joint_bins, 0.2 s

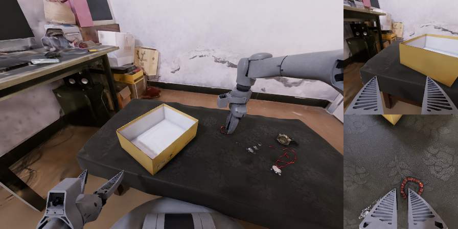R joints 50 -38 -117 -66 23 -25 72, 606 -289 36, 0 0 -100, 100 -3 0, 27. L joints 127 -17 -7 -162 6 17 -19, 323 265 74, 91 1 -41, 0 -100 -2, 119. Base. Camera 42 24 538, 81 0 -58, 0 -100 0

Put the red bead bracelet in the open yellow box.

126 128 128 128 128 127 125 59 128 128 128 128 128 128 128 253 128 128 128
